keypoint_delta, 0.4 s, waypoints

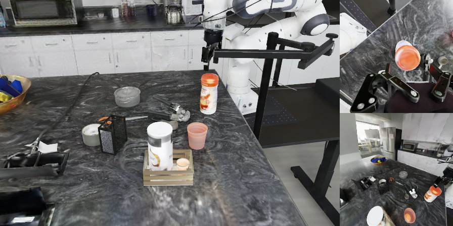R 171 472 1173, 1 100 0, -51 1 -86, 90. Camera 685, 0 51 86, 100 1 0

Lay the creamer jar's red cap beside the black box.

R500551498499501499499499499
